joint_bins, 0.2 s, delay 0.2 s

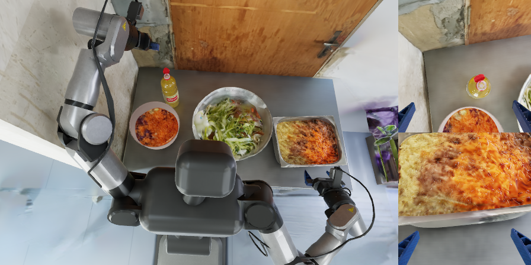R joints 48 -36 -62 -104 75 -64 36, 156 -581 143, 74 0 -67, 0 -100 0, 101. L joints 24 164 39 -53 -30 -71 -92, 538 219 510, 57 -10 -82, -16 -99 1, 101. Camera -41 -11 1164, 34 0 -94, 5 -100 1

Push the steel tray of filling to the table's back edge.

126 128 131 129 130 130 127 255 128 128 128 128 128 128 128 255
